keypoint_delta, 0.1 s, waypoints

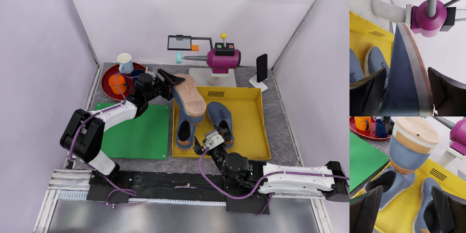R 131 675 320, -43 4 90, 84 -35 41, 83. L 30 669 555, 70 21 69, 22 -97 7, 70. Camera 903, 1 86 50, 100 -2 0

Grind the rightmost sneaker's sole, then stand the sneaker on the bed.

R492503511497439503511511502 L502478495481533508494459518
